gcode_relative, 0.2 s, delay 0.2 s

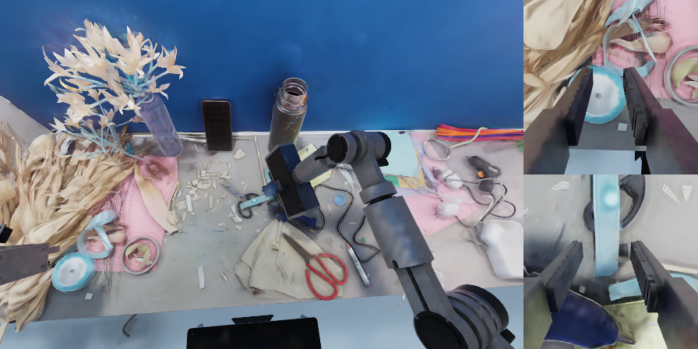R 526 -46 27, 10 30 -95, 93 30 19, 34. L 391 411 138, 29 1 -96, 2 -100 -1, 21. Camera 306 22 622, 43 -8 -90, -7 -100 6

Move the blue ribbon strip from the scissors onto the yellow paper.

T1 G91 G1 X-0.4 Y0.4 Z-2.6 A0.0 B0.0 C0.0 S34.6
T2 G91 G1 X0.0 Y0.0 Z0.0 A0.0 B0.0 C0.0 S20.0
